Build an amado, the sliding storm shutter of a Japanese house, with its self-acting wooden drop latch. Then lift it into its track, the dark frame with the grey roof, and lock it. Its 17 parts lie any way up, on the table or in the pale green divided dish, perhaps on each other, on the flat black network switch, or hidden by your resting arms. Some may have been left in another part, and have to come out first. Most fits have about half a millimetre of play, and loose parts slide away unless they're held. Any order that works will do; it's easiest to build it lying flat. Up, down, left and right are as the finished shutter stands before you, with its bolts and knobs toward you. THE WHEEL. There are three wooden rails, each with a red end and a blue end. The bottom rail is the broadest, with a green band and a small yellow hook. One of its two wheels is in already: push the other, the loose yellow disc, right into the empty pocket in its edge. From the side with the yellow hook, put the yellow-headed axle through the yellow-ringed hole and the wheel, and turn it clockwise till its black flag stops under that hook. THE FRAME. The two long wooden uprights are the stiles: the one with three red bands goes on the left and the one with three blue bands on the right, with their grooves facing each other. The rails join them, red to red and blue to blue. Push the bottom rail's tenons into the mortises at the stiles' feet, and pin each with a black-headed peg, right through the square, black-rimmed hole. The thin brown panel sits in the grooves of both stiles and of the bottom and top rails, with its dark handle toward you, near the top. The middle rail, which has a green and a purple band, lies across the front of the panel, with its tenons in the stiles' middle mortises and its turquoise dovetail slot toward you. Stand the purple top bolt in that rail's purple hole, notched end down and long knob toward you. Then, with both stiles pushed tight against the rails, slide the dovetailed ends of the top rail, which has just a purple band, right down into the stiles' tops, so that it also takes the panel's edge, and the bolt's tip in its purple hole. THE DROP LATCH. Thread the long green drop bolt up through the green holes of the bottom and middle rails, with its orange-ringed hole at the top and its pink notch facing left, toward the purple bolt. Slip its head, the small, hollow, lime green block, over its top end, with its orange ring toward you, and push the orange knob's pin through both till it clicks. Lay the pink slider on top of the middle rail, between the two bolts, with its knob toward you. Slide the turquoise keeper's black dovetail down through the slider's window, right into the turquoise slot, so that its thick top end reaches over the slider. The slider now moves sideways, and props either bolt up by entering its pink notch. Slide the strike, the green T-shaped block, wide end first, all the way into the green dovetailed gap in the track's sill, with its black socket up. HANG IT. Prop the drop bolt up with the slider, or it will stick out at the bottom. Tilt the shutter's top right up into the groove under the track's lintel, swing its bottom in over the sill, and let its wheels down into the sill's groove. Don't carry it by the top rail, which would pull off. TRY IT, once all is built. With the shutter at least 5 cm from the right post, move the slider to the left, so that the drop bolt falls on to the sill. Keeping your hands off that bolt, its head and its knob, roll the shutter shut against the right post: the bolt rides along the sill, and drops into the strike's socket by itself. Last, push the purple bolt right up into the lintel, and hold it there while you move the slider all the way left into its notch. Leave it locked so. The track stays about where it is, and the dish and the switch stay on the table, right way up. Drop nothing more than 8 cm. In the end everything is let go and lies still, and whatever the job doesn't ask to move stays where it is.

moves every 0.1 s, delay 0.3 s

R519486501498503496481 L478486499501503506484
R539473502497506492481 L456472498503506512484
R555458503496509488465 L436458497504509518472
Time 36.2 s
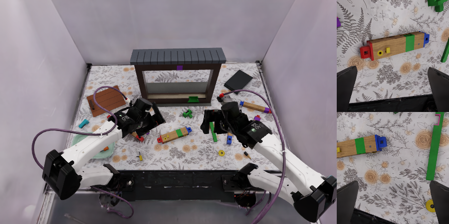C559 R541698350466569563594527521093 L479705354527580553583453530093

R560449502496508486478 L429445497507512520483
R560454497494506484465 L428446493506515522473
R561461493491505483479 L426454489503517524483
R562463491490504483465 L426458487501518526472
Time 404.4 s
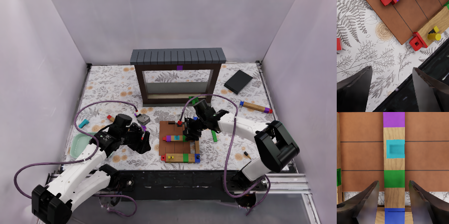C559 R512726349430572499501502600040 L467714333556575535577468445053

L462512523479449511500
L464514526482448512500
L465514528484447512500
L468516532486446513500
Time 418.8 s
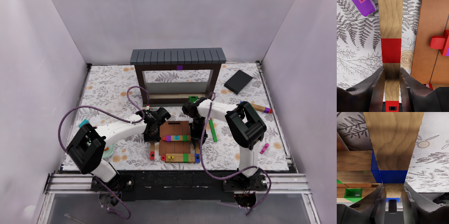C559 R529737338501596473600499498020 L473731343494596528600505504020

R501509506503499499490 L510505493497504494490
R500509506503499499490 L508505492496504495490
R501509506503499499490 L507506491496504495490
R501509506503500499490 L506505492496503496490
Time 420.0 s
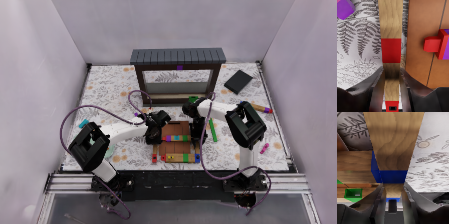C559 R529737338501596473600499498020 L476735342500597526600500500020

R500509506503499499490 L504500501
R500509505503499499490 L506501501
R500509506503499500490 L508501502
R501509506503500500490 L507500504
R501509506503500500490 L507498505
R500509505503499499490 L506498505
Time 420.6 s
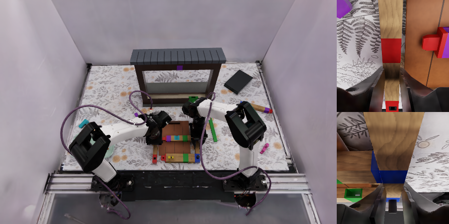C559 R529737338501596473600499498020 L476735341500597525600500499020

R500509505503499499490 L506498504
R500509505503499499490 L506498504
R501509506503500500490 L506498504
R501509506503500500490 L505498504
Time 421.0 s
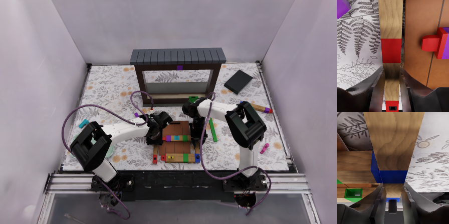C559 R529737338501596473600499498020 L477736341499597526600501499020

R501509506503499500490 L503497503
R500509505503499499490 L502497501
R500509505503499499490 L501497501
R500509505503499500490 L501498501
R501509506503500500490 L500498500
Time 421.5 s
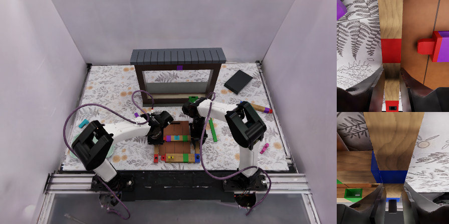C559 R529737338501596473600499498020 L478736342499597526600501500020

R501509506503500499490
R500509506503499499490
R500509505503499499490
R500509506503499500490 L502499500
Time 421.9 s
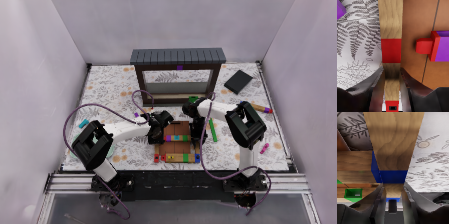C559 R529737338501596473600499498020 L478735343500597526600500500020

R501509506503500500490 L504499500
R501509506503500500490 L506499500
R500509505503499499490 L508500500
R500509505503499499490 L506501501
R500509505503499500490 L504501501
R501509506503500500490 L501502501
R501509506503500500490 L501502500
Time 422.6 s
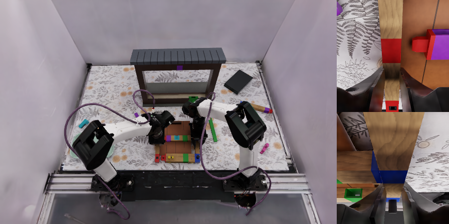C559 R529737338501596473600499498020 L480735342500597526600500500020

R500509505503499499490 L501502500
R500509505503499500490 L501502500
R500509505503499500490 L500502501
R501509506503499500490
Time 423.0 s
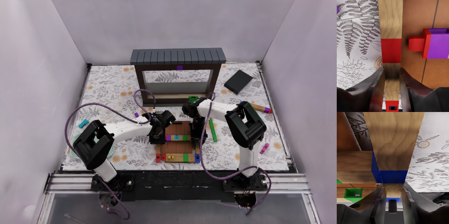C559 R529737338501596473600499498020 L480735342500597526600500500020

R500509506503499500490
R500509505503499500490
R500509505503499499490
R500509505503499500490 L501500501
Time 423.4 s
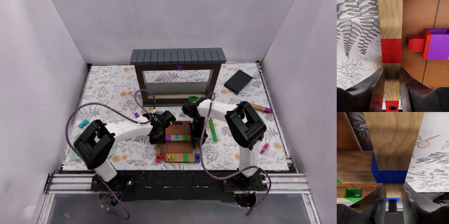C559 R529737338501596473600499498020 L480735342500597525600500500020

R500509506503499500490 L502501502
R501509506503500500490 L502501502
R500509506503499500490 L502501502
R500509505503499499490
R500509505503499500490 L502499501
R500509505503499500490
R501509506503500500490
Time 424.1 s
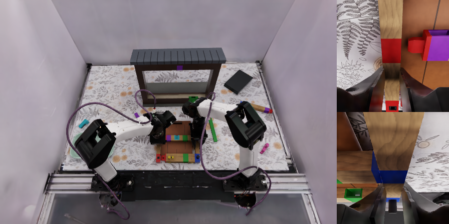C559 R529737338501596473600499498020 L481736342499597525600501500020

R500509505503499500490
R500509505503499500490
R500509505503499500490
R500509506503499500490 L501500501
R500509506503499499490 L501500501
R500509505503499499490
R500509505503499500490
R501509506503500500490
R501509506503500500490
R500509506503499500490
R500509505503499500490
R500509505503499500490
R500509505503499500490 L502500500
R500509505503499500490 L502499500
R500509505503499500490 L502499500
R500509505503499500490
R500509505503499500490
R500509506503499500490
R500509506503499500490
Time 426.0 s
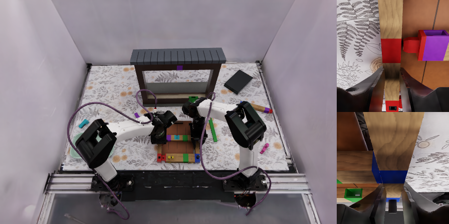C559 R529737338501596473600498498020 L482735343500597526600500500020

R500509506503499500490
R500509505503499499490
R500509505503499500490
R500509506503499500490 L501500500
R501509506503500500490
R500509506503499500490
R500509505503499500490
R500509505503499500490
R500509505503499499490
R500509505503499500490
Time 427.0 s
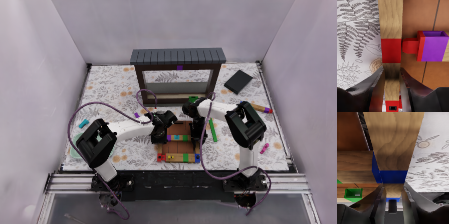C559 R529737338501596473600498498020 L482735343500596526600500500020

R500509505503499500490
R501509506503500500490
R501509506503499500490
R500509506503499500490 L502500499
R500509505503499500490 L503500499
R500509505503499499490 L503500499
R500509505503499499490 L503500500
R500509505503499500490 L502500500
R501509506503500500490
R501509506503500500490
R500509506503499500490
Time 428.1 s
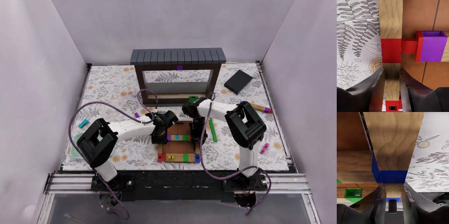C559 R529737338501596473600498498020 L482735343499597526600501500020

R500509505503499500490
R500509505503499500490
R500509505503499500490
R500509505503499500490
R500509505503499500490
R500509505503499500490 L503501500
R500509505503499500490 L504501500
R500509506503499500490 L504501501
R500509506503499500490 L503501501
R500509506503499500490
R500509505503499500490
R500509505503499500490
R500509505503499500490
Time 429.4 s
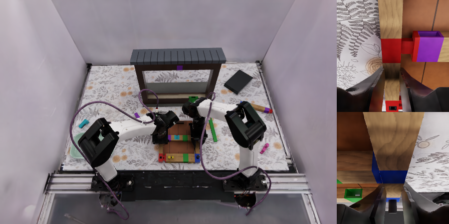C559 R529737338501596473600498498020 L483736343499597526600501500020

R500509506503499500490
R500509506503499500490
R500509506503499500490
R500509505503499500490
R500509505503499500490
R500509506503499500490
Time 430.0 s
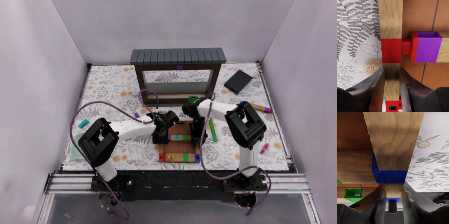C559 R529737338501596473600498498020 L484736343500597526600500500020

R500509506503499500490 L502500500
R500509506503499500490 L505500499
R500509505503499500490 L505500499
R500509505503499500490 L507499500
R500509505503499500490 L507499500
R500509505503499500490 L506499500
R500509505503499500490 L503499500
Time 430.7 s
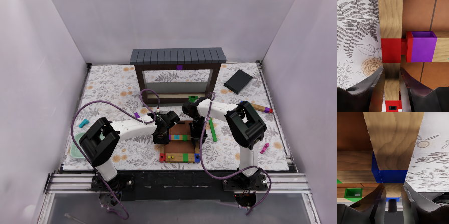C559 R529737338501596473600498498020 L485736343500597526600500500020

R500509505503499500490
R500509506503499500490
R500509506503499500490
R500509506503499500490
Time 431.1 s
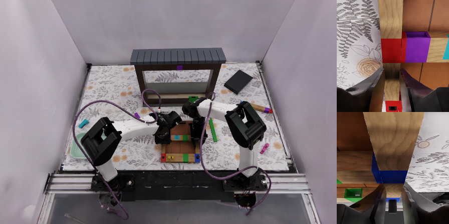C559 R529737338501596473600498498020 L486736343500597526600500499020

R500509505503499500490
R500509505503499500490
R500509505503499500490
R500509506503499500490
R500509506503499500490 L504499501501500498490
R500509506503499500490 L507498502501500497490
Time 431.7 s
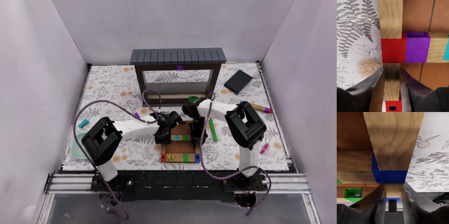C559 R529737338501596473600498498020 L486736343499597526600501500020

R500509505503499500490 L510497503501500495490
R500509505503499500490 L513497504501500494490
R500509505503499499490 L515496505502500493490
R500509506503499500490 L516496506502500493490
R500509506503499500490 L516496506502500493490
R501509506503500500490 L516496506502500493490
R500509506503499500490 L515496505502500493490
R500509505503499500490 L515496505502500493490
R500509505503499500490 L515496505502500493490
R500509506503499500490 L515496505502500493490
R500509506503500500490 L515496505502500493490
R500509506503500500490 L514496505502500493490
R500509505503500500490 L511498504501500495490
R499509505503499500490 L508500503501500496490
R499509505503499500490 L506501501500500497490
R499509505503500500490 L503503500500500499490
R500509506503500500490 L501504499
R500509506503500500490 L499505498499500501490
R500509506503500500490 L498506498
R499509505503500500490 L498506498
R499509505503499500490 L498506498
R499509505503499500490 L498506498
R499509506503500500490 L498506498
R500509506503500500490 L498506498
R500509506503500500490 L498506498
R499509506503500500490 L498506498
R499509505503500500490 L498506498
R500503503502500500490 L498506498
R500498501500501501490 L498506498
R500498501500501501528 L498506498
R499499502501500501528 L498506498
R499499502501500501527 L498506498
R499499502 L493506497498500503490
L489506497498500505490
L489506497498500505490
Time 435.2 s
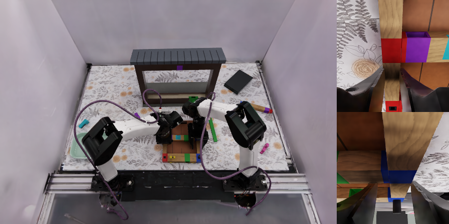C559 R529737338501596473600498498047 L489736343502596527600498500020

L489506497498500505490
R500493502 L489506497498500505490
R500486503 L489506497498500505490
R502474503 L489506497498500505490
R506464502500499500500 L489506497498500505490
R529458497503491502500 L489506497498500505490
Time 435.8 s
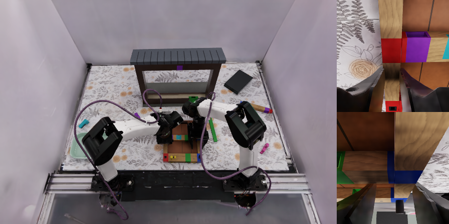C559 R529737338501597474600499498047 L489736343502596527600497500020

R550454492506484504500 L489506497498500505490
R572457486508477504500 L489506497498500505490
R584465482508472502500 L489506497498500505490
R588481481507467499492 L489506497498500505490
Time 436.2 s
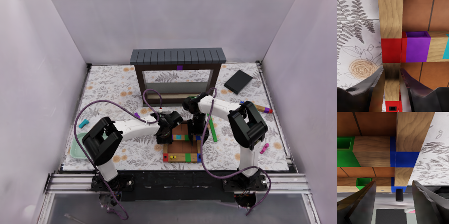C559 R530730341499597475600501501047 L489736343502596527600497500020

R588493481505465497492 L489506497498500505490
R588505482504463495493 L489506497498500505490
R586512483504463495500 L489506497498500505490
R584521485504463494500 L489506497498500505490
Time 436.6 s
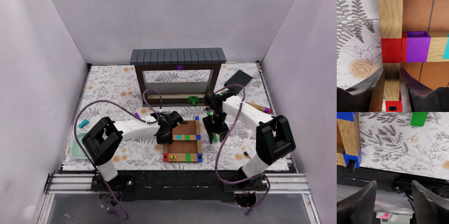C559 R552720339497599485598506520044 L489736343502596527600497500020

R580527489504463494500 L489506497498500505490
R556521496504470495500 L489506497498500505490
R532512502504477496500 L489506497498500505490
R513504506504484497500 L489506497498500505490
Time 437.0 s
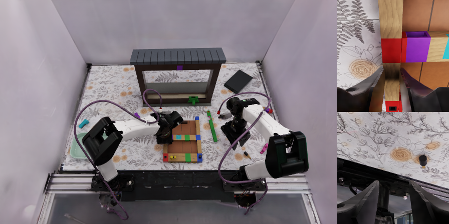C559 R576723333503599487589504545040 L489736343502596527600497500020

R506502504503490498500 L489506497498500505490
R504502500502494498500 L489506497498500505490
R503501498501496498500 L489506497498500505490
R502501497 L489506497498500505490
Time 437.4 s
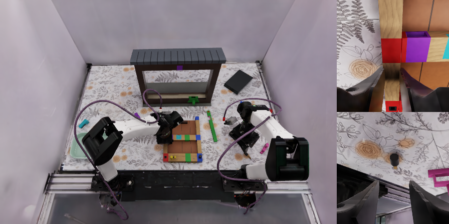C559 R587727333506599490580501560040 L489736343502596527600497500020

R501500498 L489506497498500505490
R501501498 L489506497498500505490
L489506497498500505490
L489506497498500505490
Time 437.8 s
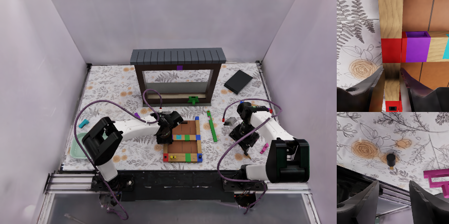C559 R587727333508599492577499564040 L489736343502596527600497500020

L489506497498500505490
L489506497498500505490
L489506497498500505490
R499508499 L489506497498500505490
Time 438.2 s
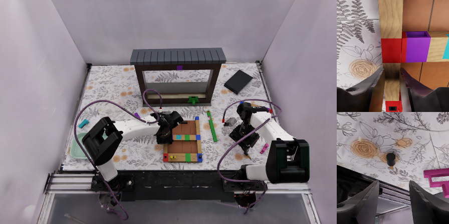C559 R588727333509599491577499564040 L489736343502596527600497500020

R499515499 L489506497498500505490
R499520498500499500500 L489506497498500505490
R499515501 L489506497498500505490
R499514503 L489506497498500505490
R499512503 L489506497498500505490
R499514501 L489506497498500505490
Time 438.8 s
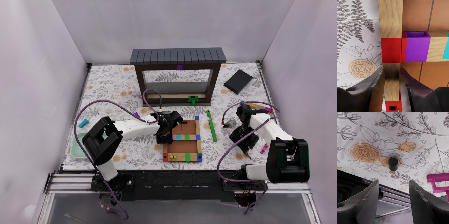C559 R587731331509599491577499564040 L489736343502596527600497500020

R499513500 L489506497498500505490
R500513501 L489506497498500505490
R500512501 L489506497498500505490
R500511500 L489506497498500505490
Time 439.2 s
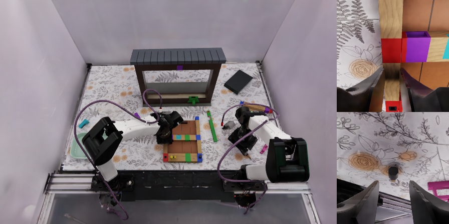C559 R587734332509599492576498565040 L489736343502596527600497500020

R500508500 L489506497498500505490
R500506500 L489506497498500505490
R500504500 L489506497498500505490
R500503499 L489506497498500505490
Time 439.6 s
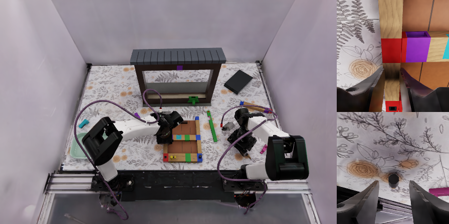C559 R587737332509599493576498565040 L489736343502596527600497500020

R500503499 L489506497498500505490
R500503498 L489506497498500505490
R500503499 L489506497498500505490
L489506497498500505490
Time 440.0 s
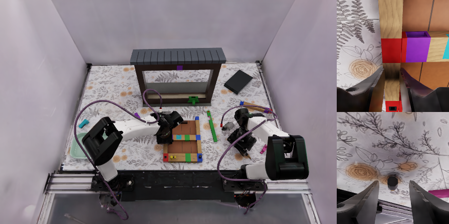C559 R587737332509599493576498565040 L489736343502596527600497500020

L489506497498500505490
L489506497498500505490
L489506497498500505490
L489506497498500505490
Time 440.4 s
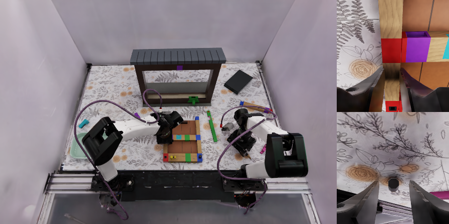C559 R587738332509599491576499565040 L489736343502596527600497500020

R500499500500500500460 L489506497498500505490
R500499500500500500460 L489506497498500505490
R500500500500500500473 L489506497498500505490
R500499500500500500489 L489506497498500505490
R500499500500500500489 L489506497498500505490
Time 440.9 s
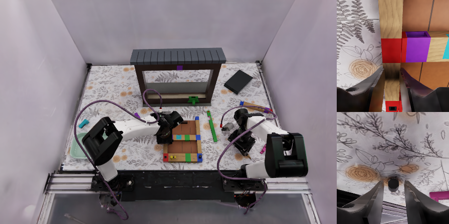C559 R587738332509599491576499565020 L489736343502596527600497500020

R500499500500500500489 L489506497498500505490
L489506497498500505490
L489506497498500505490
L489506497498500505490
L489506497498500505490
L489506497498500505490
L489506497498500505490
L489506497498500505490
L489506497498500505490
R500486500 L489506497498500505490
R500472500 L489506497498500505490
R487462502505502503490 L489506497498500505490
R474458504511504506490 L489506497498500505490
R458462499516505510490 L489506497498500505490
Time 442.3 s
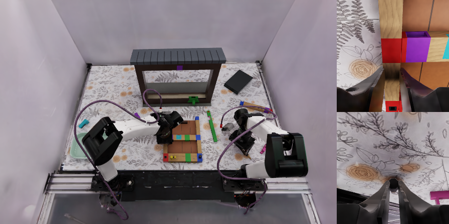C559 R587737331509599490576500565012 L489736343502596527600497500020

R447467494517507513490 L489506497498500505490
R439473491520507516490 L489506497498500505490
R436477490522507517490 L489506497498500505490
R434485490526507519490 L489506497498500505490
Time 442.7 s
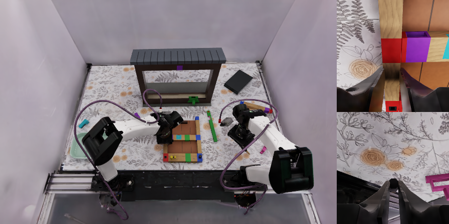C559 R581726333506600503575493566012 L489736343502596527600497500020

R434493489528508520490 L489506497498500505490
R436501493530512521490 L489506497498500505490
R436501500533517524490 L489506497498500505490
R434494507534524528490 L489506497498500505490
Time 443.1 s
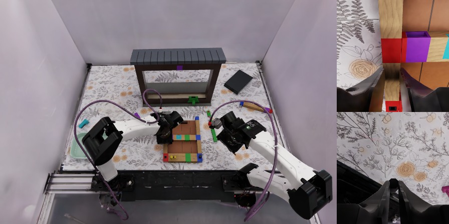C559 R562718328491596526572489568013 L489736343502596527600497500020

R432486510535529532490 L489506497498500505490
R432476511533533534490 L489506497498500505490
R433471510531535534490 L489506497498500505490
R439468510526533531490 L489506497498500505490
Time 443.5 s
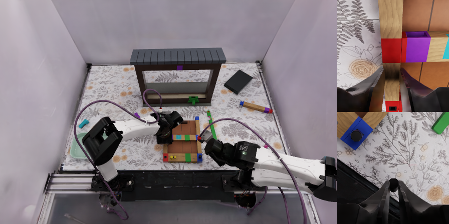C559 R544720322476584550573482566013 L489736343502596527600497500020

R442462510523529532490 L489506497498500505490
R448464508519524530490 L489506497498500505490
R454470506517520524490 L489506497498500505490
R457479504515518518490 L489506497498500505490
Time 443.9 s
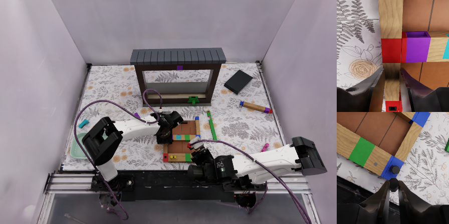C559 R527718320477564574587480544013 L489736343502596527600497500020

R459484504514517514490 L489506497498500505490
R462488505513515513490 L489506497498500505490
R464490506513514511490 L489506497498500505490
R470493507512512509490 L489506497498500505490
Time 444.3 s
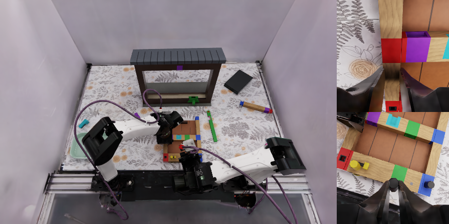C559 R512712319480550584596493527013 L489736343502596527600497500020

R472495508511511507490 L489506497498500505490
R476498509510510506490 L489506497498500505490
R477499509510510505490 L489506497498500505490
R477501511510510504490 L489506497498500505490
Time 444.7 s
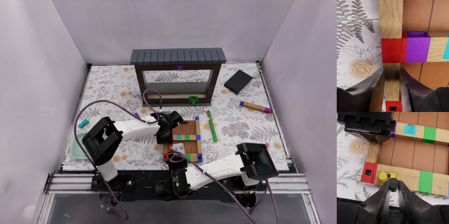C559 R500713318488543590599498514013 L489736343502596527600497500020

R478503511510509503490 L489506497498500505490
R483504514509507502490 L489506497498500505490
R489503517508505502490 L489506497498500505490
R492502519507503501490 L489506497498500505490
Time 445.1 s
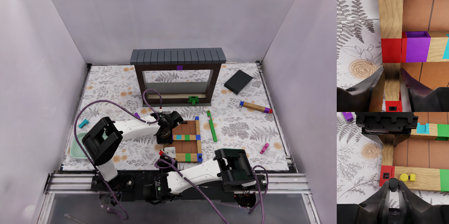C559 R491717318496538593600501504013 L489736343502596527600497500020

R492503520506502502490 L489506497498500505490
R491501516506501502490 L489506497498500505490
R492499512505500502490 L489506497498500505490
R494497509505499501490 L489506497498500505490
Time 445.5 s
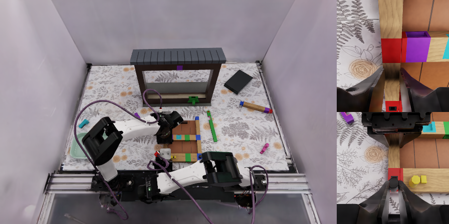C559 R489720320500535593600500500013 L489736343502596527600497500020

R494495508505499501490 L489506497498500505490
R495495508505499501490 L489506497498500505490
R495495508505499501490 L489506497498500505490
R496495507504499500490 L489506497498500505490
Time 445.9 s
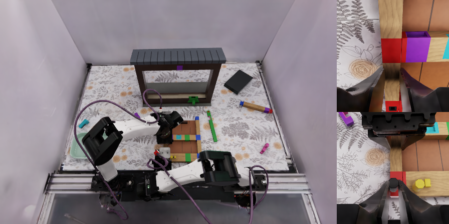C559 R488721321501535594600502499013 L489736343502596527600497500020

R497497505503499500490 L489506497498500505490
R498499503 L489506497498500505490
L489506497498500505490
L489506497498500505490
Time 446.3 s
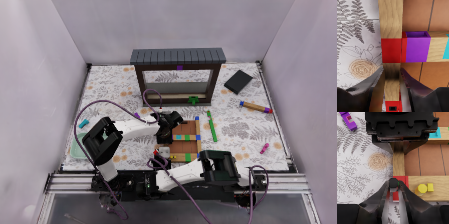C559 R487720323500532595600502500013 L489736343502596527600497500020

L489506497498500505490
L489506497498500505490
L489506497498500505490
L489506497498500505490
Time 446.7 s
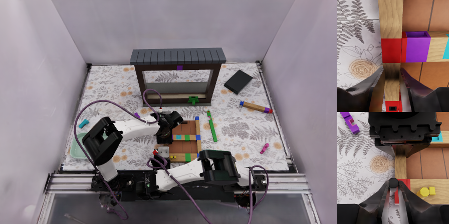C559 R486720324499531595600502500013 L489736343502596527600497500020

L489506497498500505490
L489506497498500505490
L489506497498500505490
L489506497498500505490
L489506497498500505490
L489506497498500505490
L489506497498500505490
L489506497498500505490
L489506497498500505490
L489506497498500505490
R504499499500500500490 L489506497498500505490
R506498499501498500490 L489506497498500505490
R509497499502497500490 L489506497498500505490
R509494499503496501490 L489506497498500505490
R503488499502496504490 L489506497498500505490
R500485499502497505490 L489506497498500505490
R499486499502498504490 L488506497498501505490
